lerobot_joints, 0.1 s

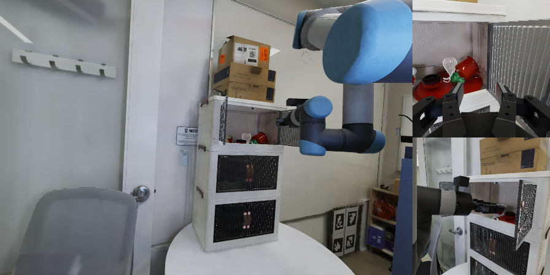R joints -215 -34 130 -267 -81 -1, 564 -190 691, 89 -44 -15, -44 -90 0, 48. Camera -68 461 628, 94 -35 -3, -35 -94 6
{"j1.pos": -215.4, "j2.pos": -34.2, "j3.pos": 129.7, "j4.pos": -266.8, "j5.pos": -81.0, "j6.pos": -1.3, "grip.pos": 56}

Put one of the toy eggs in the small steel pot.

{"j1.pos": -205.4, "j2.pos": -35.9, "j3.pos": 131.6, "j4.pos": -265.9, "j5.pos": -80.1, "j6.pos": -1.5, "grip.pos": 56}
